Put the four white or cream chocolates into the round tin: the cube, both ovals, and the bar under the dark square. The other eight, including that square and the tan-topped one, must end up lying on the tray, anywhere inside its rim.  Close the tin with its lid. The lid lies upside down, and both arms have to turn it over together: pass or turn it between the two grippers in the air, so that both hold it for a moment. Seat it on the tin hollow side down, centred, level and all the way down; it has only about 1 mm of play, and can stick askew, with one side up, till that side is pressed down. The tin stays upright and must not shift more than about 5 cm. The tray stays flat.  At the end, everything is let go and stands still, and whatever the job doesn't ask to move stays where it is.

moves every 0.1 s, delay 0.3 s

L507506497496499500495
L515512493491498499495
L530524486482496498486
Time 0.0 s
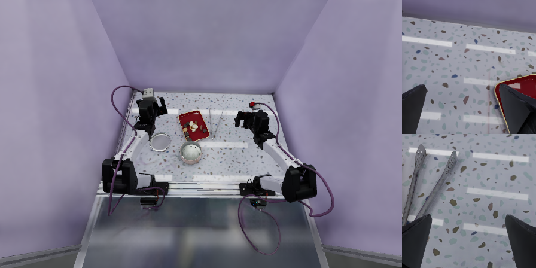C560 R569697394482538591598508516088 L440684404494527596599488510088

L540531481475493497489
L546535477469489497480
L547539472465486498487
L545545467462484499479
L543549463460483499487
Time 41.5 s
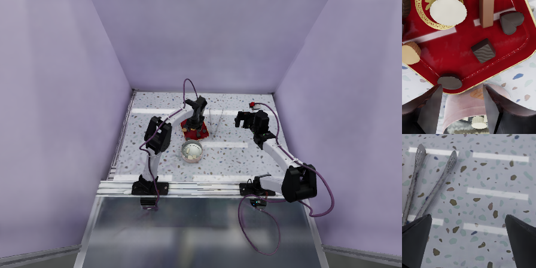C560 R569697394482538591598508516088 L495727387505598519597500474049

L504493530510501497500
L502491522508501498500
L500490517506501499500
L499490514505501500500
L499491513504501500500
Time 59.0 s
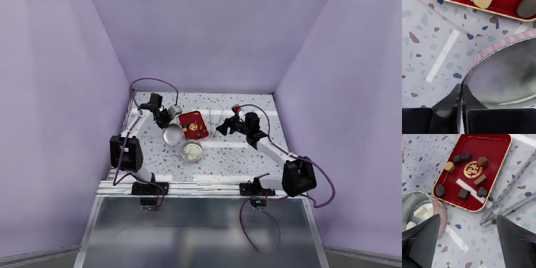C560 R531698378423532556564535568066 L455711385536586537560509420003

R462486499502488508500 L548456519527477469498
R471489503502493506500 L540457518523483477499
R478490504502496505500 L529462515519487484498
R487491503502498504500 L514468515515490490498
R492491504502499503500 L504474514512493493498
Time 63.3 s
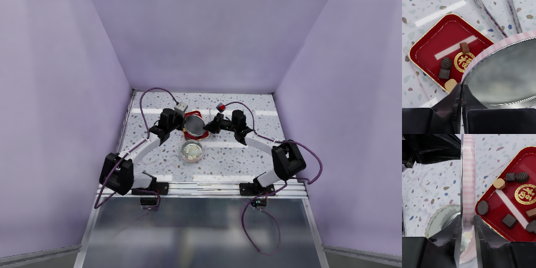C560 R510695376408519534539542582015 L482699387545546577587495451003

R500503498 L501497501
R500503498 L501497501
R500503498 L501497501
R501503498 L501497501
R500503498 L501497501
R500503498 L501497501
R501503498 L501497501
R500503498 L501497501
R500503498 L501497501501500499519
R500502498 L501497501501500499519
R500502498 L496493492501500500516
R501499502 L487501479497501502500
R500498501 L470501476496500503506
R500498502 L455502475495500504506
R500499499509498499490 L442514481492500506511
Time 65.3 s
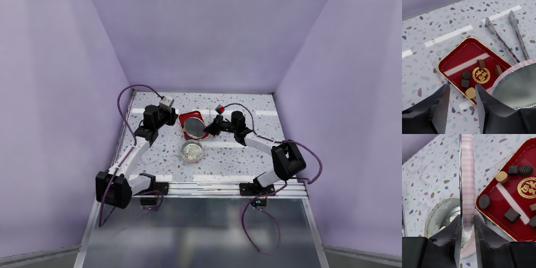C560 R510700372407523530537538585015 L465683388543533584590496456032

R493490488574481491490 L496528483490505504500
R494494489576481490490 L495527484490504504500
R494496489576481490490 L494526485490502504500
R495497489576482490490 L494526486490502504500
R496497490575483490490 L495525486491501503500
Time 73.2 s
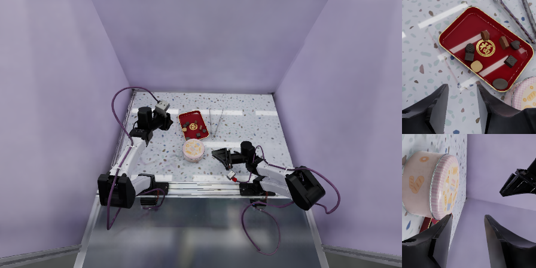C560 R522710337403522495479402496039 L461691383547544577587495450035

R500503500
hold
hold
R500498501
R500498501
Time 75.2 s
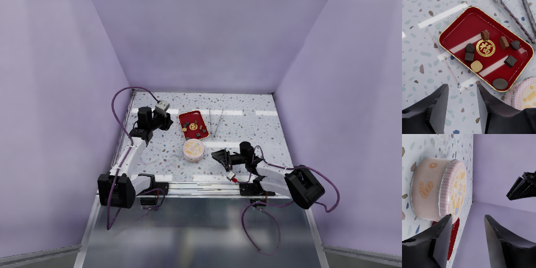C560 R522713336403524492476403500039 L461691383547544577587495450035

hold
hold
hold
hold
hold
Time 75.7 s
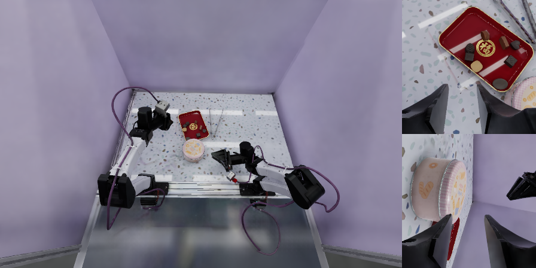C560 R522713336403524492476403500039 L461691383547544577587495450035

done
